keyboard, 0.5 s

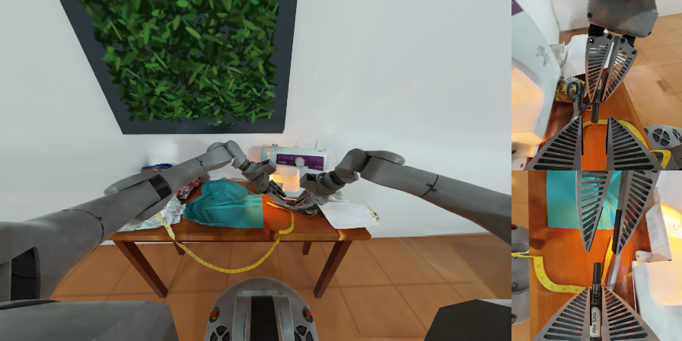R 204 487 514, -35 86 37, 15 -34 93, 14. L 132 464 529, 72 69 -7, -16 7 -98, 35. Base. Camera 593, 0 50 86, 100 0 0

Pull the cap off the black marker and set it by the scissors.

R> f1 x14 L> d10 f5 w1 z2
